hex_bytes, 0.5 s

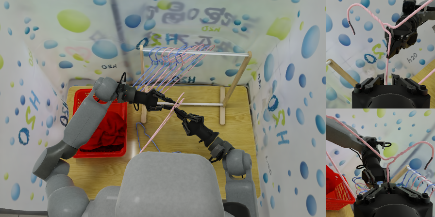R 44 979 400, -74 0 67, 51 -65 56, 4. L 52 1017 430, 97 20 -15, -25 61 -75, 19. Camera 1352, 0 93 38, 100 0 0

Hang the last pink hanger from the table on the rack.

803803802800800800FFF7B16406D890E76F860C6B
